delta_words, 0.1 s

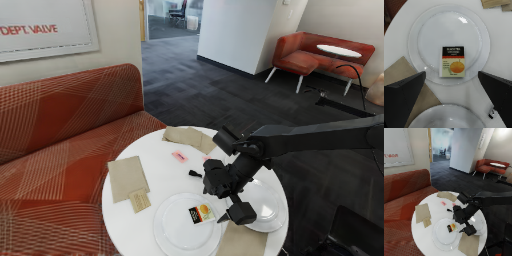R 113 471 286, -37 92 -15, -37 0 93, 86. Camera 522, 7 60 80, 99 -11 0

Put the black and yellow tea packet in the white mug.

R down 4 tipaway 0 close 10
